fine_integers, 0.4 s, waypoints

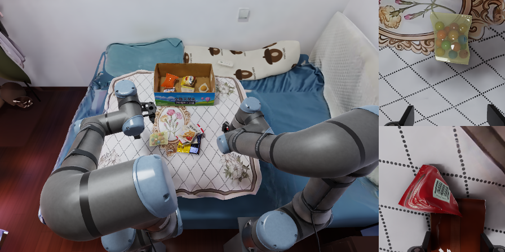R 458 -192 9, 4 12 -99, -71 -70 -12, 58. L 460 267 127, 9 7 -99, -98 -17 -10, 87. Camera -102 20 988, 56 0 -83, -2 -100 -1
45827,-19212,917,-27794,11531,109,5771,46035,26673,12675,-23184,19466,-295,8711

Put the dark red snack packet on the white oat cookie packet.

46526,-10236,13050,-30223,7188,-621,5722,46035,26670,12670,-23184,19468,-293,8743
